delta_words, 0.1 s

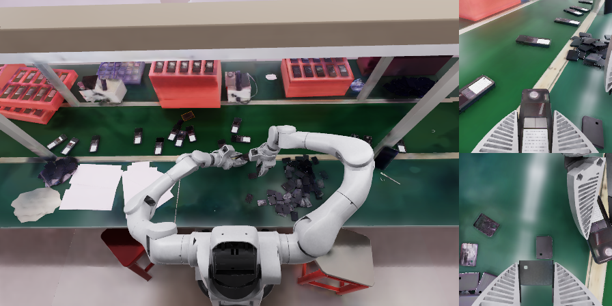R 132 1167 566, -17 99 -3, -18 0 98, 46. L 42 1208 662, 67 64 37, 49 -1 -87, 48. Camera 1269, -2 86 50, 100 3 0

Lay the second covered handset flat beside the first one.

R left 30 away 10 cw 1 close 12 L left 31 up 3 near 8 cw 5 close 14
